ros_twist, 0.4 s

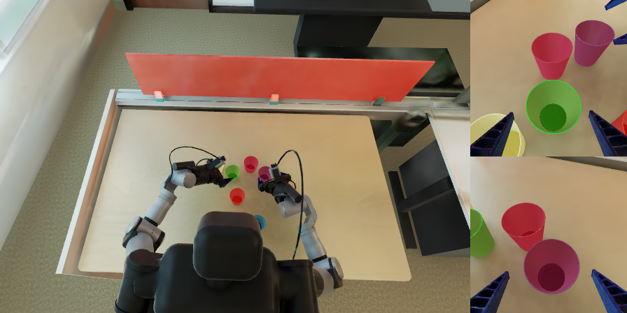R 494 -198 109, 75 33 -58, 40 -92 0, 96. L 510 2 110, 42 -71 -57, -86 -51 0, 88. Camera -24 -37 1357, 44 0 -90, 3 -100 1

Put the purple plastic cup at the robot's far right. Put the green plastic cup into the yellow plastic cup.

right_twist: {linear: {x: 0.006, y: 0.001, z: -0.001}, angular: {x: 0.00, y: 0.00, z: 0.00}}
right_gripper: {position: 0.095}
left_twist: {linear: {x: 0.003, y: -0.003, z: 0.000}, angular: {x: 0.00, y: 0.00, z: -0.03}}
left_gripper: {position: 0.087}
